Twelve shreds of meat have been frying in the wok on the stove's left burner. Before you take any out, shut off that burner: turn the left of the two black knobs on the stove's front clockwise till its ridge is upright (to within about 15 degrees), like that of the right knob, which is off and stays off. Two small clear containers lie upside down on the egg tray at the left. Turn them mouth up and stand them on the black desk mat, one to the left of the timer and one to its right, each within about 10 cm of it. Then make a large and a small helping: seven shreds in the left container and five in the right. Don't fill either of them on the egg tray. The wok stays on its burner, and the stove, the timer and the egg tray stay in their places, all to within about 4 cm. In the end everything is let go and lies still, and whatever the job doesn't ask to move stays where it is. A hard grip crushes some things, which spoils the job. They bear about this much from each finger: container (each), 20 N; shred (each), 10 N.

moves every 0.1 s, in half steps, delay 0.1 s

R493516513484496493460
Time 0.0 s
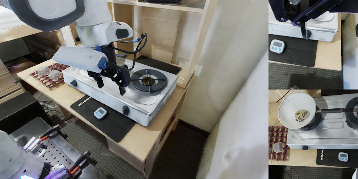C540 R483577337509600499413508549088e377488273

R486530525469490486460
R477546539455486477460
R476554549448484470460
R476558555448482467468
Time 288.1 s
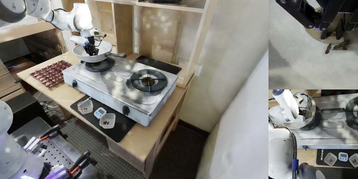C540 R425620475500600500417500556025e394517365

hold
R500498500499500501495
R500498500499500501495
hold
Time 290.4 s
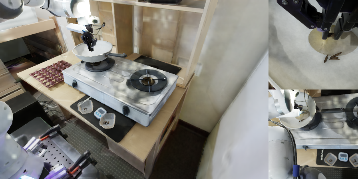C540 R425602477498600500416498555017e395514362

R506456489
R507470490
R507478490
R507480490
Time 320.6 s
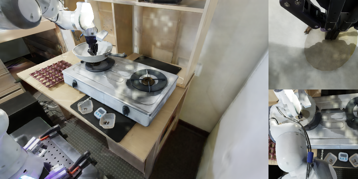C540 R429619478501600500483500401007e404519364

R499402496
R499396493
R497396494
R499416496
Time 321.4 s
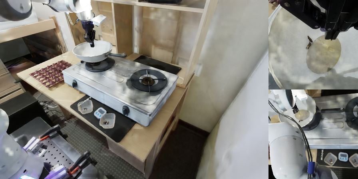C540 R428596478501600502483502401007e403512360

R501496501
hold
hold
hold
hold
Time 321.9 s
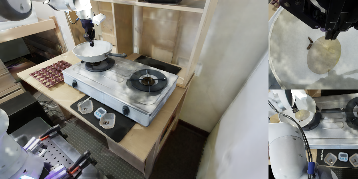C540 R428595477500600501483501401007e403512360

R503500506
R504502507
R504502507
R503502506
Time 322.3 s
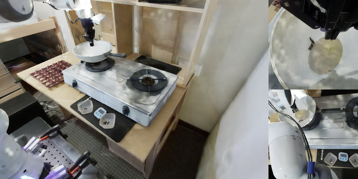C540 R428594477500600499483499401007e403513360

R503500503
hold
hold
hold
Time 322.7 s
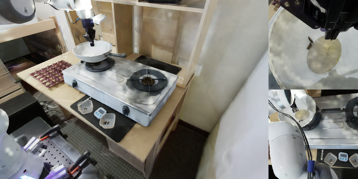C540 R429595478500600499483499401007e403514361

hold
hold
hold
hold
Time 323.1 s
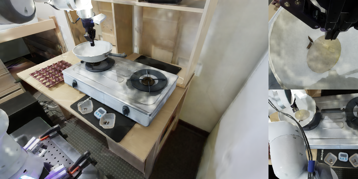C540 R429595478501600499483499401007e403514361

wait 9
R499494465500502500500
R499490434500504500500
R499486391503508500500
R499482360504510499500
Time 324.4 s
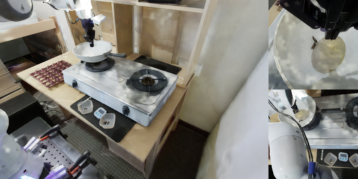C540 R429595474500600498483498401007e403510358

R499488337504512499500
R498494322504514499500
R498514319506514497500
R499532323506514497500
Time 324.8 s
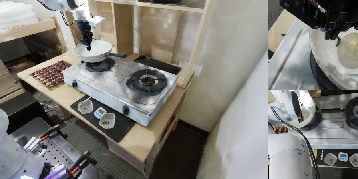C540 R428593453499600497480497402007e401497342

R499552332507514496500
R499566340507514496500
R501576350507514496500
R502582357507514496500
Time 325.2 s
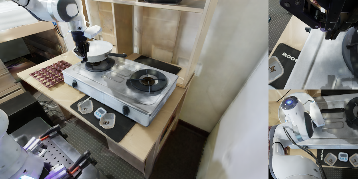C540 R428600429499600497477497403007e399488325

R505584363507514496500
R506582367508514497500
R508584377508514497500
R508584385508514497500
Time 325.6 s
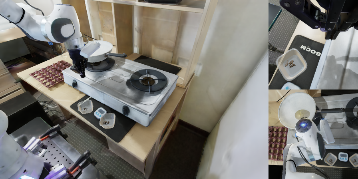C540 R427613410499600496474496404007e398485315

R508582402508512497500
R509580418507512496500
R510574436507510496500
R513568451507510496500
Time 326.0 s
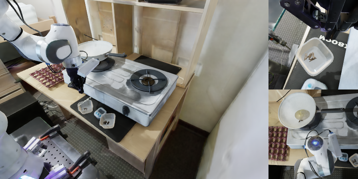C540 R426628391499600497470496405007e399484311

R516558468507510496500
R520552480506508497500
R521540493506508497500
R521530502506506497500
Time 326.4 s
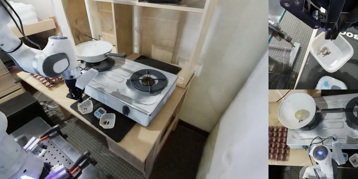C540 R425637383499600498468497405007e399484313

R523520509506506497500
R521512513506506497500
R521506516504506499500
R521504516504506499500
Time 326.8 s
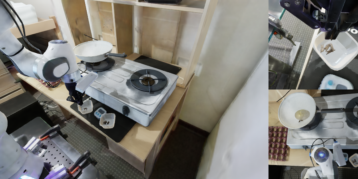C540 R426639382499600498467498405007e400485315

R520502517504506499500
R521502518504506499500
R518504516504504499500
R514504514
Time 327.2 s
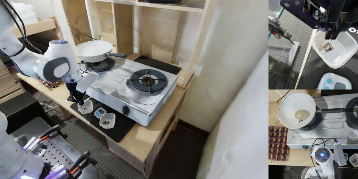C540 R427639382500600499466499406007e400485315

R507504510
R501502507
R499500504
R497498503
